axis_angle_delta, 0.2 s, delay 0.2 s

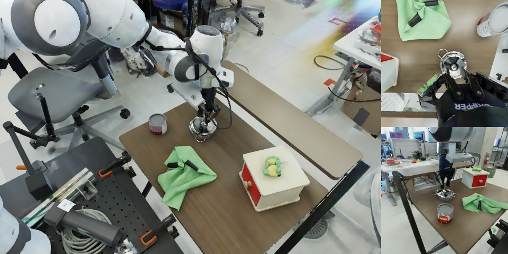R 664 131 77, -1 -2 -100, -5 100 -2, 40. Camera 224 -409 806, 38 54 -75, 82 -57 0

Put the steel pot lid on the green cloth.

position: 0.3 0.3 -2.2; rotation: 0.85 -0.50 0.18 0.9
